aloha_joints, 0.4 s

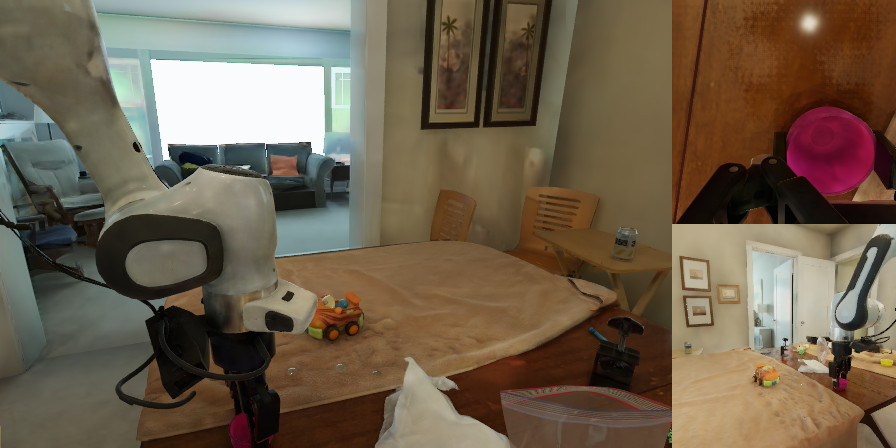R joints 4 8 -14 -154 5 161 -7, 404 -80 26, 0 0 -100, 13 99 0, 59. Camera 226 -455 420, 63 73 -27, 75 -66 0
[0.070, 0.142, -0.246, -2.681, 0.090, 2.809, -0.117, 0.67]

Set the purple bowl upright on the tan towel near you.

[0.078, 0.101, -0.262, -2.684, 0.057, 2.771, -0.088, 1.00]
